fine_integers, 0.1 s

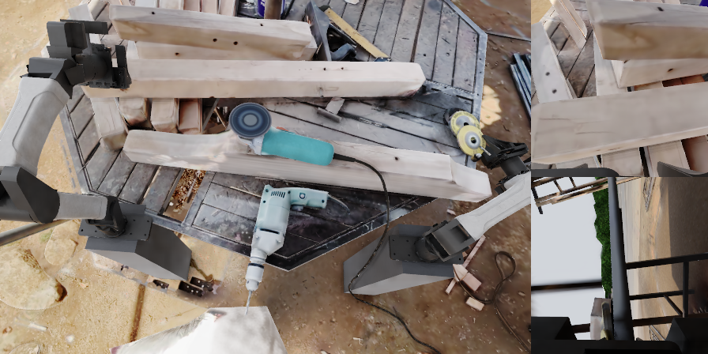R 378 -678 -14, 93 36 -4, -7 6 -100, 33. L 339 442 214, 74 2 -67, 1 -100 -1, 74. Camera -214 6 901, 41 2 -91, 7 -100 1
37777,-67758,-1405,-13486,10071,-8632,3254,33902,44212,21398,-28556,-90,-12709,7400

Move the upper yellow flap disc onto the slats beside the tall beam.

36961,-67553,80,-13878,9338,-9120,3247,33905,44189,21393,-28579,-84,-12680,7400
